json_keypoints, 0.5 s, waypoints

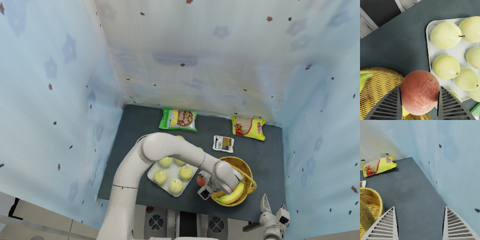R 253 -393 150, 74 -31 -60, -46 -88 -10, 85. L 348 -72 134, 28 16 -95, 62 73 30, 67. Camera -4 53 1374, 48 1 -87, 4 -100 1
{"right": {"points": [164.6, -355.2, 221.8, 276.9, -346.7, 155.1, 228.9, -439.1, 144.6]}, "left": {"points": [315.1, -92.0, 247.3, 375.1, -40.6, 146.9, 321.3, -104.2, 120.3]}}

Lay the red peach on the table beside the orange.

{"right": {"points": [164.6, -355.3, 222.0, 277.3, -346.2, 155.4, 228.7, -439.8, 144.8]}, "left": {"points": [417.3, 55.4, 263.1, 448.4, 131.5, 166.8, 440.6, 56.0, 138.6]}}
